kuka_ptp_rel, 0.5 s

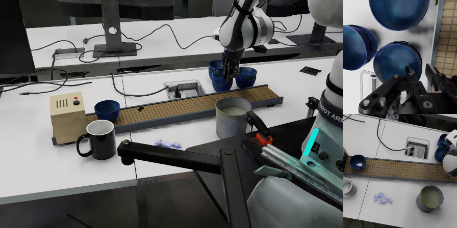R joints -18 55 6 -106 -18 174 -83, 638 -110 77, 22 -1 -98, -98 5 -22, 25. Camera -384 528 667, 79 -30 -54, -36 -93 0

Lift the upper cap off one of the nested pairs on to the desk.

PTP_REL {A1 0.05, A2 0.02, A3 -0.04, A4 -0.04, A5 0.20, A6 0.06, A7 -0.14}
GRIP(24.8)
